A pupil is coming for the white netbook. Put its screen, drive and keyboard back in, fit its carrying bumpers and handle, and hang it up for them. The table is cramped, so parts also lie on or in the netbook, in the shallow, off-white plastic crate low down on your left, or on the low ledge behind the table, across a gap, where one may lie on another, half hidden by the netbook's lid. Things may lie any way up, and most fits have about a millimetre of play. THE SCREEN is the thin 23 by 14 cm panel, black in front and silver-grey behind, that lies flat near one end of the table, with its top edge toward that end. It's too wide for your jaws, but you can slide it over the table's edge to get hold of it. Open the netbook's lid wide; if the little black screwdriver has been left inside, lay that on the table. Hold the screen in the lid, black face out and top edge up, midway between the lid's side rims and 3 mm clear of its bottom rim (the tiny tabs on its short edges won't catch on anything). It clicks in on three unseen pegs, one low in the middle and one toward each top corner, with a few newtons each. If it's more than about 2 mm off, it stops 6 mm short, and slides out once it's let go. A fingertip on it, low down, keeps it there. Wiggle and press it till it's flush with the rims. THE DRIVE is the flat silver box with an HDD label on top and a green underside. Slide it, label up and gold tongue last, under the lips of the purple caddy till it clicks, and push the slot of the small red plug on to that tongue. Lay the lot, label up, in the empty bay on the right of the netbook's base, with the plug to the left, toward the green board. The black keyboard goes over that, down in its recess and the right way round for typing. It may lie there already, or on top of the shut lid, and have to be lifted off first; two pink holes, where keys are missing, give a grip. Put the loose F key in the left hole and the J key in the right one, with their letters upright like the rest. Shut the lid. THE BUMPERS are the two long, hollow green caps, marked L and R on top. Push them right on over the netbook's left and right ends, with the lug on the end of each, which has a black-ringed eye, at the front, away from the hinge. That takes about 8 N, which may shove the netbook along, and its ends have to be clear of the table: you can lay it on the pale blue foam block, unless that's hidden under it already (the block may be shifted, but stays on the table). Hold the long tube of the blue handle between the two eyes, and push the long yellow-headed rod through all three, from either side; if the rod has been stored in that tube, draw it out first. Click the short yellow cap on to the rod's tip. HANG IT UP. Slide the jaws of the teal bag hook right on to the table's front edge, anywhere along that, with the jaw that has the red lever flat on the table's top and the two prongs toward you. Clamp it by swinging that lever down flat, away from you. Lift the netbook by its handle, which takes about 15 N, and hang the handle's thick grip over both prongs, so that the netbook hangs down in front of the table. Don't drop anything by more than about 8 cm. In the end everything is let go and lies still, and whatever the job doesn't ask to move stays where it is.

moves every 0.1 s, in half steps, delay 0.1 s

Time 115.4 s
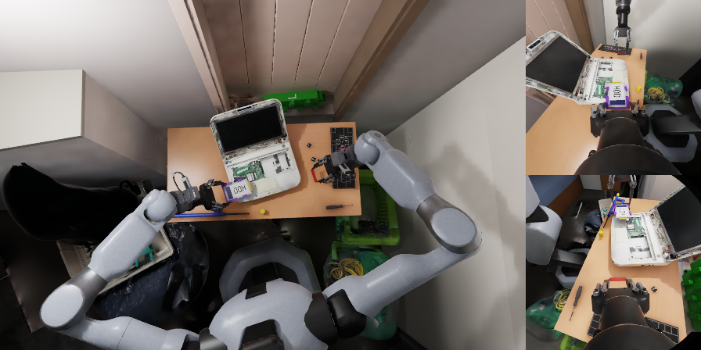C583 R545829291453587484470501595049e618714239 L471821275563575520533497406072e375729191

R380482475496494497490 L520502503
R382484476498494498490e449488546 L508500499
R382484478e450494544
R382484478498496500490
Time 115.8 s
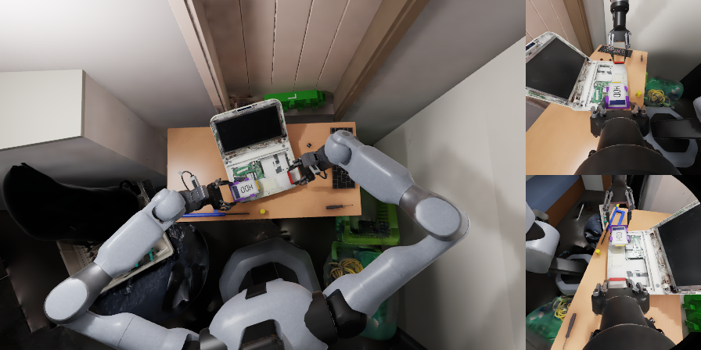C583 R521824287454587482467503595049e608709248 L476822275562576520534497406072e376730195

R398486478
R416492481498496498490
R448502485
R467506490e483510515
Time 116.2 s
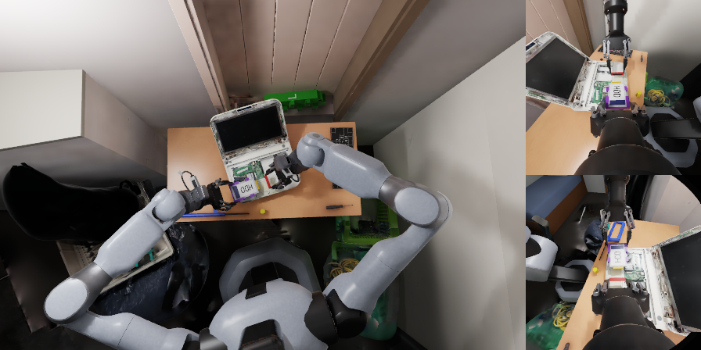C583 R501821283455587479465504593049e597707255 L476822275562576520534497406071e376730195

R489506496e499512506 Le504490503
R494502499 Le504490503
hold
hold
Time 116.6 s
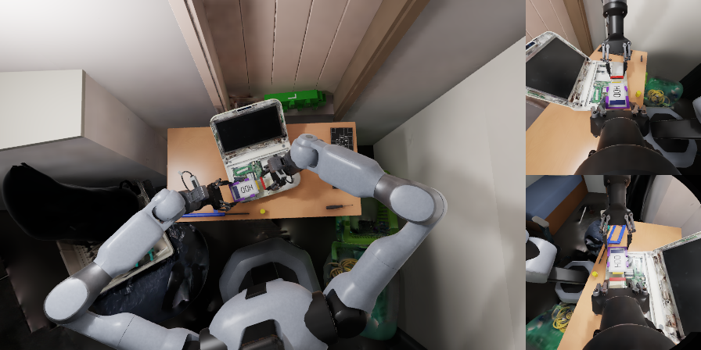C583 R499822282455587479465505593049e595707257 L476822275563575520534497406071e376729195

hold
hold
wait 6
R496502499
R494504499500500502490
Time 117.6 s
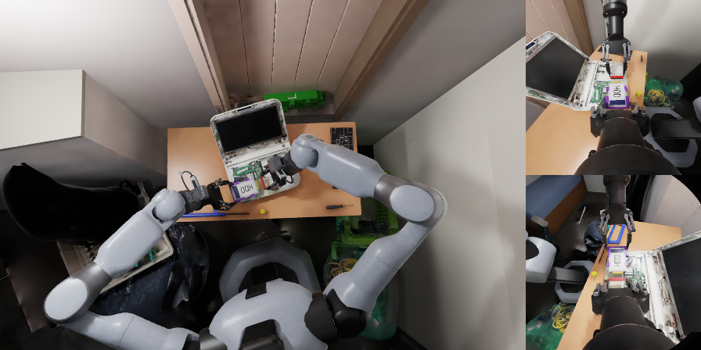C583 R499822283455587479465504594049e595708257 L476822275563575520534497406071e376729195

R490504498499500504490
R492504499
R496500499
hold
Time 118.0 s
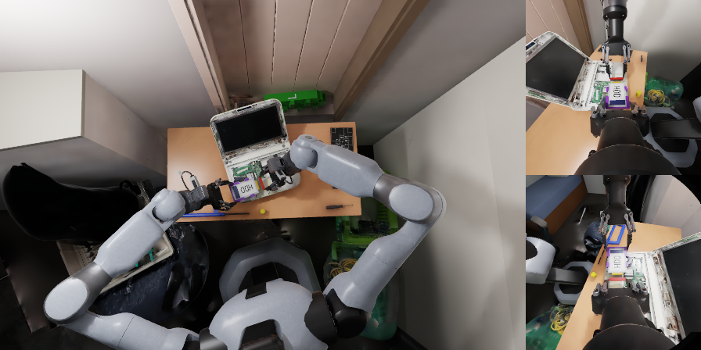C583 R498823282454587479465504594049e595708257 L476822275563575520534497406071e376729195

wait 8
R496500499 L502500500
R494500497 L504500501
R494502497 L506502501
R494502497 L506502501
R495504495 L506500501
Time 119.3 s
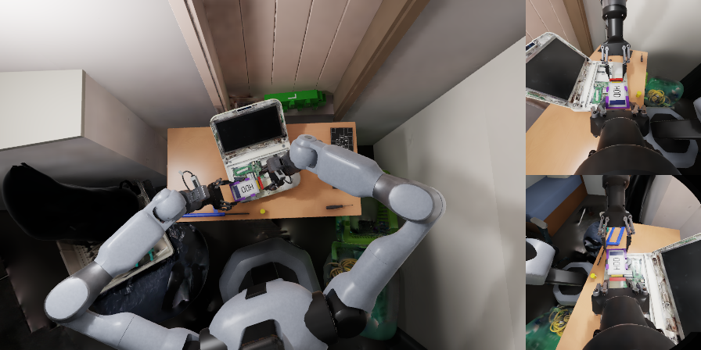C583 R497823282454586479465504594049e594708258 L476822275562575520534497406072e377729196

R495504495 L508500501
R493502495 L508500503
R489498492500500502490 L510498502500500498490
R489496492 L510496502
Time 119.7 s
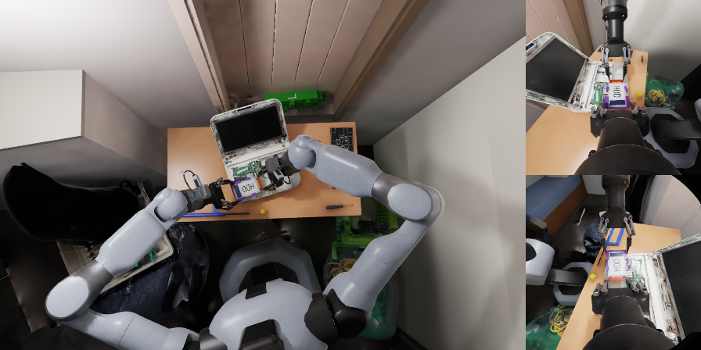C583 R496823282454586480466504594049e594708258 L477822276562576520534497406072e377728197

R490496490 L512494500501500496490
R489498492 L512494500
R491498492 L508496499e505490505
R495500493 L504498499e505488505
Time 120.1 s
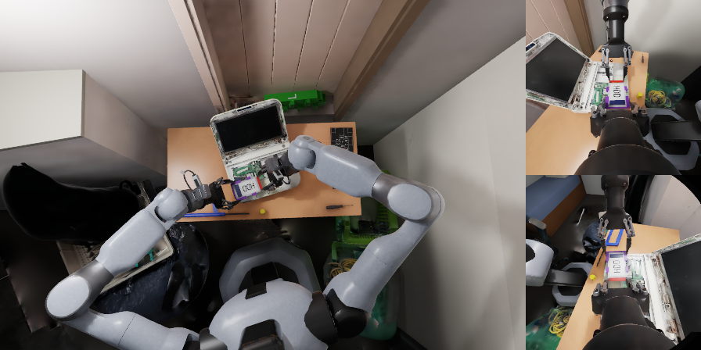C583 R496823282454586480466503594049e594708258 L477822276563575521535497406072e377728197

R499500494 L503500496500502500490
R501502494500498500490 L501500496
R501502494
R501502496
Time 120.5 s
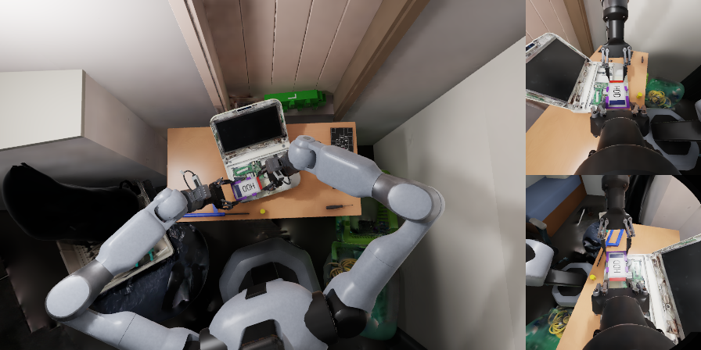C583 R496823282453586480465503594049e594708258 L477822276563575520534497406072e378727197

R501502496
R501502496
R501502496
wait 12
R500500500500500500514
R500500500500500500509
R500500500500500500526
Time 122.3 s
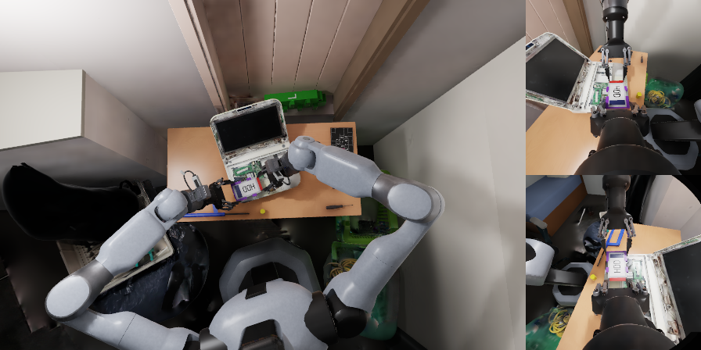C583 R496823282454586480465504594056e594708258 L478822276563575520534497406072e378727197

R500500502500500500520
R498500500504500489514
R496500499508500477500
R490498496511498473500
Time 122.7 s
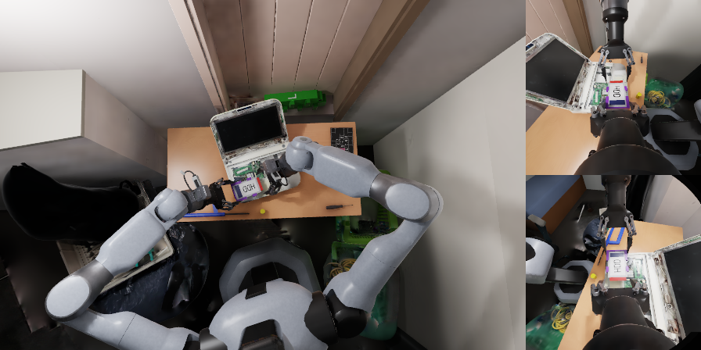C583 R496824281459589481466504594076e591706259 L478822276563575520534497406072e378727197

R492500497513498472500
R492500497513498472500
R492498497511498473500
R494498499511500473500
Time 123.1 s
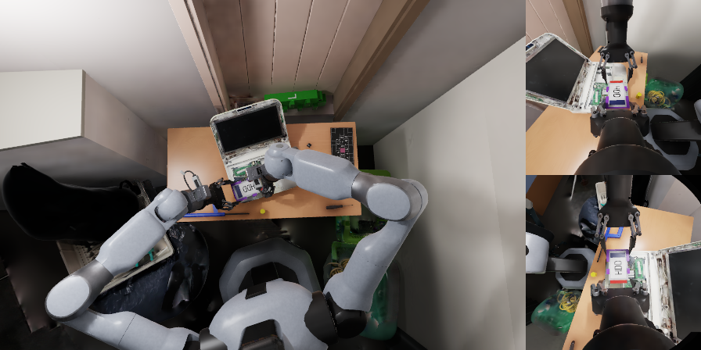C583 R495824280478597488465504594076e577698260 L478822276563575520534497406072e378727197

R494500501511500473500e398448489
R491498503510498477500e396446482
R499498508510498479500
R501500508506502487500
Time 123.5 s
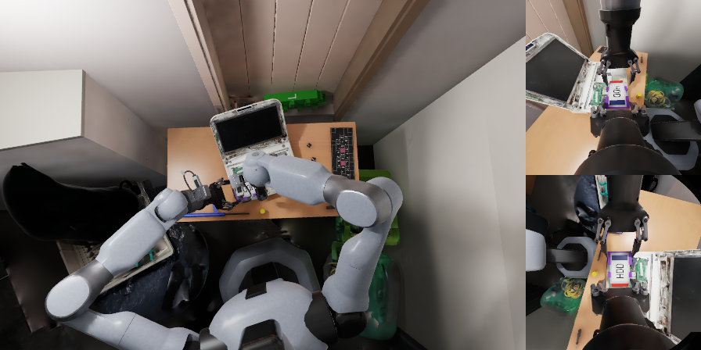C583 R494824279496600494465504593076e560690258 L478822276563575520534497406072e378727197

R499500504503502492500e454480484
R499498504e466482486
R502498511
R501500508502500500460
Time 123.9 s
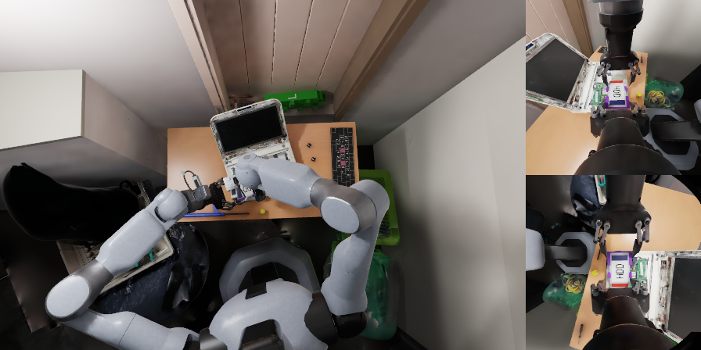C583 R494824279501600496465504594076e552687256 L478822276563575520534497406072e378727197

R499500506502500500460
R500500502500500500460
R500500498500500500460
R500500498500500500460
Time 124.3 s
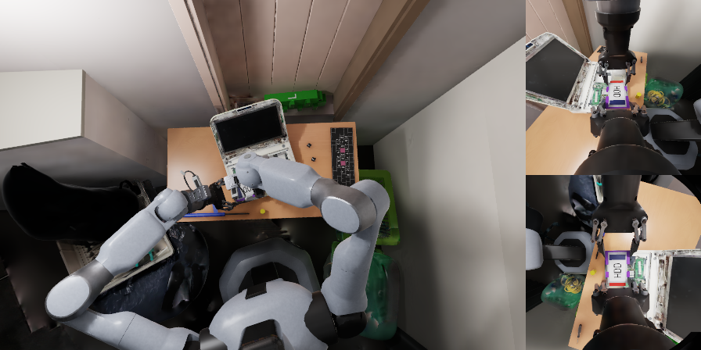C583 R494824280501600497465503594060e552687256 L478822275563575520534496406072e378727197

R500500498500500500460
hold
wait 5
L500500502500500502516
L500500502500500502516
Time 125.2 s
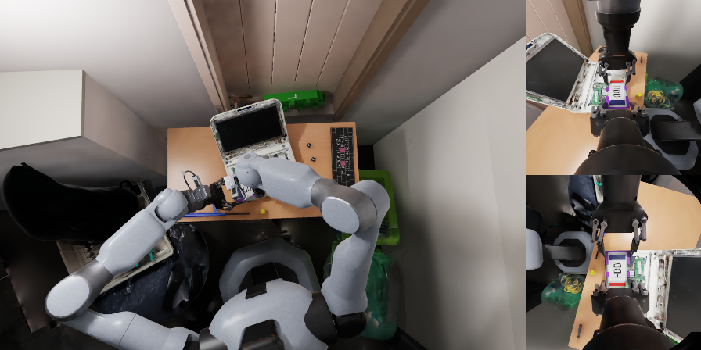C583 R494823280501600497465503594060e552687256 L478822275563575520534496406072e378727197

L500500502500500500514
L503500496498500500505
R499500504 L503500494
L503500496
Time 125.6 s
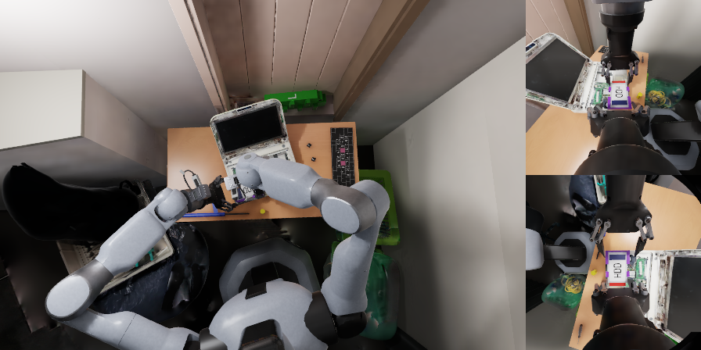C583 R494824280501600496465504594060e552687256 L477822276563575520535497406086e378727197

L503500496
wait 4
R500476500500490498490 L479488492
R500454500500482498490 L458474487
R498452510502462500490 L428460484
